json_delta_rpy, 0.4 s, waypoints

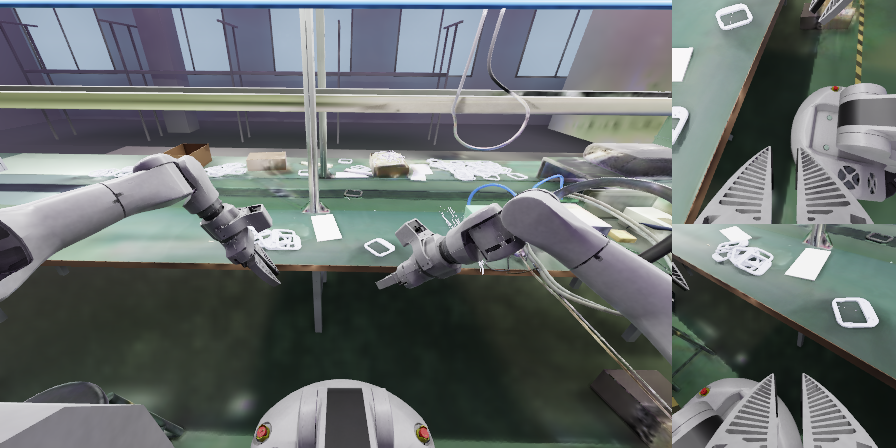R 318 -111 47, 49 37 -79, 61 -80 0, 32. L 327 194 53, 13 -44 -89, -98 -22 -3, 31. Base. Camera -239 26 551, 86 0 -50, 0 -100 1

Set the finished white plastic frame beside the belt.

{"right": {"position": {"x": 0.1, "y": -0.2, "z": 0.0}, "rotation": {"roll": -0.1, "pitch": 0.0, "yaw": 0.1}, "grip": 0.28}, "left": {"position": {"x": 0.6, "y": 0.6, "z": -0.1}, "rotation": {"roll": 0.1, "pitch": 0.5, "yaw": 0.1}}, "base": {"forward": 19.9, "left": 0.0, "turn_left": 0.0}}
